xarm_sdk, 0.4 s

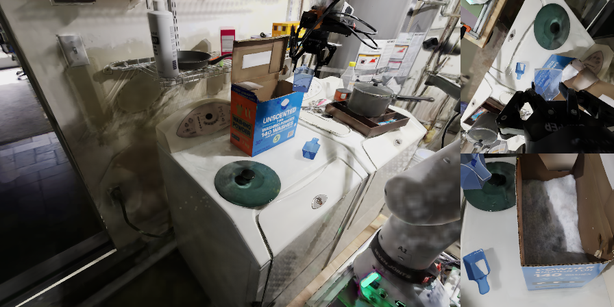R 481 -134 356, 13 3 -99, 78 61 13, 64. Camera 1 537 564, 65 -49 -58, -59 -80 2
arm.set_servo_cartesian([481.1, -133.6, 355.8, 172.7, 3.1, 127.3])
arm.set_gripper_position(612)

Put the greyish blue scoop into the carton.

arm.set_servo_cartesian([549.8, -155.4, 377.8, 172.8, 3.8, 140.4])
arm.set_gripper_position(227)
